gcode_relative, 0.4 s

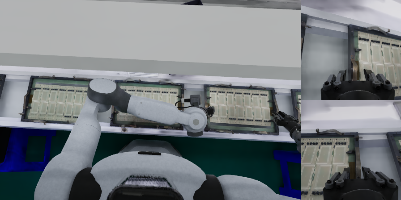R 340 -622 63, 65 1 -76, 0 -100 -1, 30. L 339 -279 61, 36 -42 -83, -1 -89 45, 44. Camera 123 -2 1022, 25 1 -97, 5 -100 0

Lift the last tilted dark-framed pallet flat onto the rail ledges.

T1 G91 G1 X0.0 Y0.6 Z9.1 A-0.1 B-0.1 C-0.1 S29.8
T2 G91 G1 X-0.1 Y3.4 Z9.3 A0.0 B0.0 C0.0 S45.0
